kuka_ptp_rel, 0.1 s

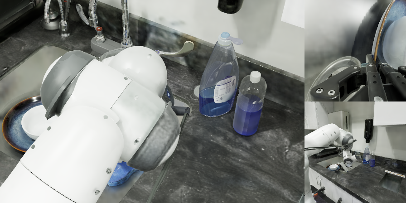R joints -11 61 29 -95 39 138 -40, 582 300 -116, -16 75 -64, -12 63 77, 6. Camera -74 -303 873, 62 34 -71, 48 -88 0

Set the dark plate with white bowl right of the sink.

PTP_REL {A1 0.10, A2 -0.10, A3 -0.04, A4 -0.09, A5 -0.08, A6 0.09, A7 0.25}
GRIP(0.1)
